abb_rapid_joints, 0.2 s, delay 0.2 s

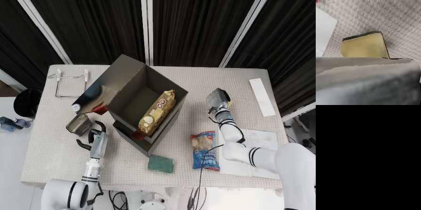R joints 66 -84 -6 -74 -19 48 -74, 537 -304 66, 8 -44 -90, 87 48 -16, 67, tips -22 89 124, -33 143 138, -31 81 79, -47 80 71, -69 77 75. L joints -61 -129 50 -63 1 111 86, 403 291 61, 57 73 -37, 79 -61 0, 95, tips 12 73 137, 23 155 144, 27 77 83, 41 81 70, 58 76 64. Camera 210 1 861, 37 -2 -93, 1 -100 2
T_ROB_R: MoveAbsJ [66.0,-84.5,-6.2,-74.4,-19.4,47.8,-74.2], vmax, fine, tool0;
T_ROB_R: g_MoveTo 67.1;
T_ROB_R: Set_thumb [-22.0,88.6,123.7];
T_ROB_R: Set_index [-33.3,143.1,138.3];
T_ROB_R: Set_middle [-31.2,81.2,79.2];
T_ROB_R: Set_ring [-47.1,80.2,71.4];
T_ROB_R: Set_little [-69.2,77.4,75.5];
T_ROB_L: MoveAbsJ [-61.2,-129.4,49.6,-63.0,1.2,111.5,86.1], vmax, fine, tool0;
T_ROB_L: g_MoveTo 95.3;
T_ROB_L: Set_thumb [11.5,72.7,136.7];
T_ROB_L: Set_index [22.9,154.7,143.7];
T_ROB_L: Set_middle [27.1,77.0,83.0];
T_ROB_L: Set_ring [40.9,80.7,70.2];
T_ROB_L: Set_little [57.5,76.4,63.9];

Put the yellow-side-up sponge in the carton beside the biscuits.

T_ROB_R: MoveAbsJ [71.3,-59.7,-4.6,-93.6,-35.1,35.7,-69.6], vmax, fine, tool0;
T_ROB_R: g_MoveTo 34.6;
T_ROB_R: Set_thumb [-22.1,88.4,123.8];
T_ROB_L: g_MoveTo 101.0;
T_ROB_L: Set_thumb [11.5,72.8,136.6];
T_ROB_L: Set_index [23.0,154.5,143.8];
